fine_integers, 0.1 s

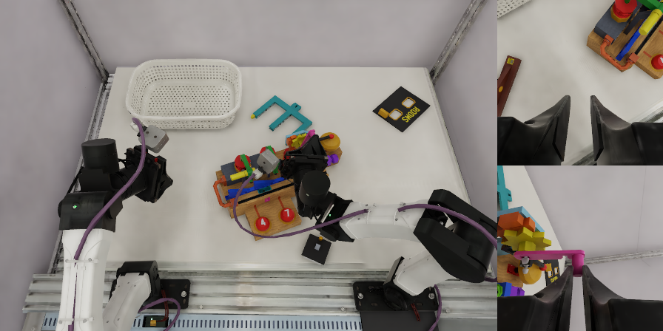R 326 -97 211, 100 9 -2, 4 -23 97, 12. L 207 246 234, 68 -45 -58, -52 -85 5, 23. Camera -182 46 958, 50 1 -86, 1 -100 -1
32614,-9725,21061,13546,11753,14303,1212,20702,24603,23436,24718,-6582,12607,2264

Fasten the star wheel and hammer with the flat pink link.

32841,-10668,20914,14957,11512,15243,0,20718,24608,23448,24719,-6583,12610,2316
